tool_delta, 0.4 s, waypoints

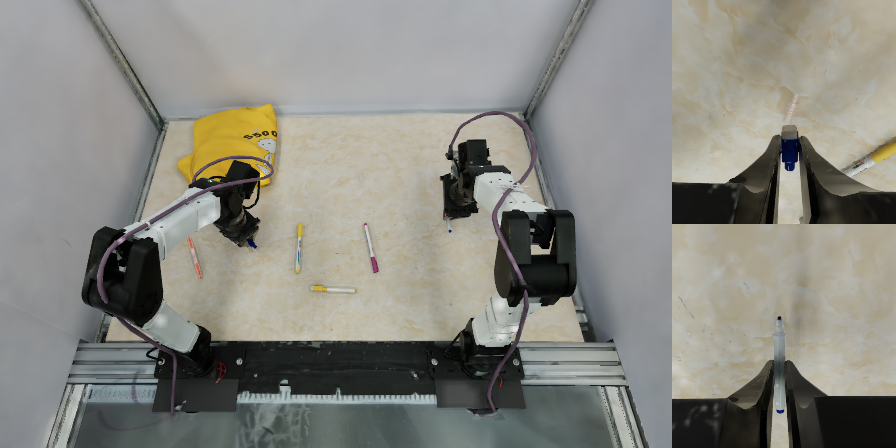R 238 885 534, -9 91 41, 100 9 2, 8. L -268 881 474, -20 94 26, 67 -6 74, 12. Camera 941, -4 86 50, 100 5 0

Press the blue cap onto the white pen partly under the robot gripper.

R485443459526499489492 L472562461467500490488
